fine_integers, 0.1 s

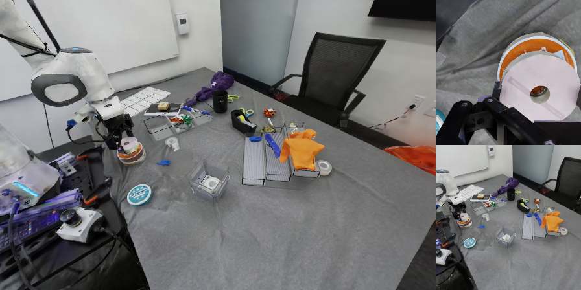R 301 -11 78, 0 0 -100, 65 76 0, 81. Camera 308 -656 537, 40 62 -68, 81 -58 -6
30128,-1061,7772,-10863,-29466,-34,8071

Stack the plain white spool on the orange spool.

30298,-829,7095,-10854,-29469,-28,4101
